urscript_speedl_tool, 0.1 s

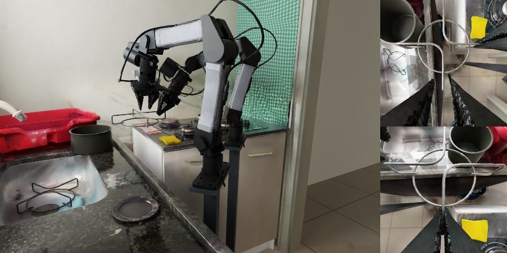R -128 193 1055, -54 80 -27, -44 1 90, 5. L -169 151 945, -17 93 34, 90 1 44, 34. Camera 348, 0 23 97, 100 0 0

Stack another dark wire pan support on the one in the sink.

speedl(in_tool([0.000, 0.000, 0.000, 0.00, 0.00, 0.00]), a=5) # right
rq_move(255) # right
speedl(in_tool([-0.018, 0.002, 0.079, 0.00, 0.00, 0.00]), a=5) # left
rq_move(162) # left
